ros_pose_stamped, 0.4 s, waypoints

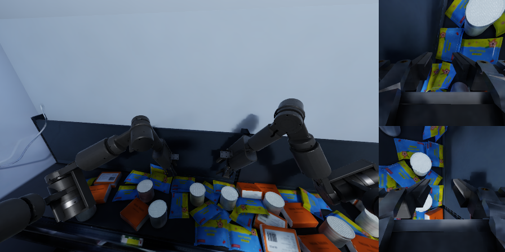R 543 -140 208, 42 32 -85, 91 -13 40, 45. L 597 70 143, 34 -24 -91, -94 -7 -33, 39. Base. Camera 107 -1 629, 90 -1 -44, 0 -100 1
right_pose: {position: {x: 0.5434, y: -0.1402, z: 0.2085}, orientation: {x: 0.700, y: 0.658, z: 0.275, w: 0.029}}
right_gripper: {position: 0.0446}
left_pose: {position: {x: 0.5968, y: 0.0704, z: 0.1426}, orientation: {x: -0.699, y: 0.683, z: -0.210, w: 0.034}}
left_gripper: {position: 0.0393}
base: {forward: 0.0000, left: 0.0000, turn_left: 0.000}

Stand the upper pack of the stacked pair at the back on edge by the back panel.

right_pose: {position: {x: 0.5433, y: -0.1401, z: 0.2085}, orientation: {x: 0.700, y: 0.659, z: 0.275, w: 0.029}}
right_gripper: {position: 0.0453}
left_pose: {position: {x: 0.5945, y: 0.0346, z: 0.0640}, orientation: {x: -0.753, y: 0.633, z: -0.134, w: 0.118}}
left_gripper: {position: 0.0398}
base: {forward: 0.0000, left: 0.0000, turn_left: 0.001}
